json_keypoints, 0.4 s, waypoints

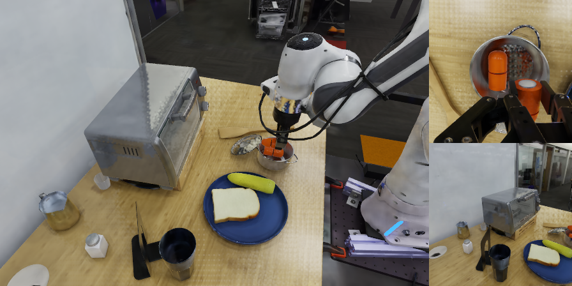R 346 -74 111, 0 -17 -99, -6 98 -16, 32. Camera 365 550 653, 22 -70 -68, -95 -30 0
{"arm": {"points": [346.2, -54.1, 229.2, 347.8, -99.6, 115.2, 344.8, -48.2, 106.5]}}

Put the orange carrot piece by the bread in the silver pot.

{"arm": {"points": [345.7, -65.4, 217.7, 346.9, -100.1, 102.4, 345.7, -80.6, 98.3]}}
